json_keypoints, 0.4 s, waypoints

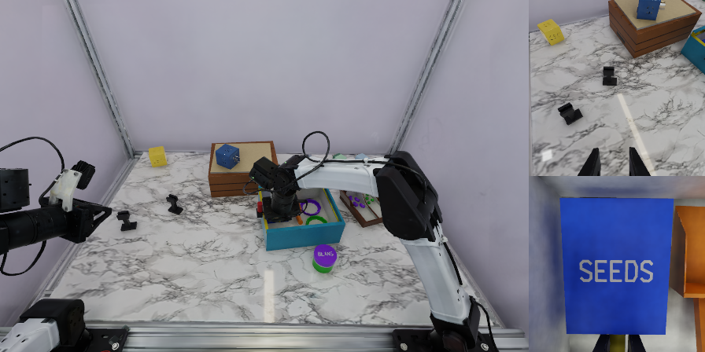R 335 -52 51, 28 3 -96, 14 -99 1, 11. L 195 351 236, 78 -27 -56, -33 -94 -1, 23. Camera -180 1 658, 76 -1 -64, 0 -100 1
{"right": {"points": [301.4, -55.5, 166.6, 332.6, -36.4, 51.2, 337.2, -67.5, 51.6]}, "left": {"points": [101.9, 383.9, 304.0, 188.1, 330.8, 236.1, 202.6, 371.5, 236.4]}}

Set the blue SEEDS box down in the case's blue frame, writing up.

{"right": {"points": [302.4, -55.6, 163.1, 331.9, -30.1, 47.3, 338.2, -76.0, 48.0]}, "left": {"points": [102.0, 382.4, 305.1, 188.4, 329.8, 237.0, 202.8, 371.1, 237.3]}}
